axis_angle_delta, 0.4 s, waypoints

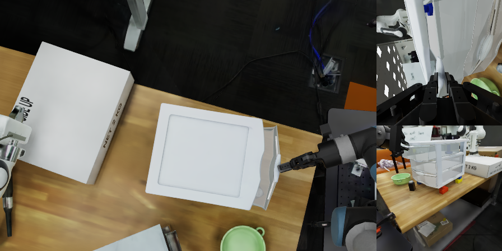R 394 -68 294, 80 52 -31, -34 -4 -94, 13. Camera 642 76 1491, 5 -15 -99, -96 -28 -1

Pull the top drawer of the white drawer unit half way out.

position: -3.7 -0.4 0.1; rotation: -0.70 -0.47 -0.54 0.1; gripper: 0.0
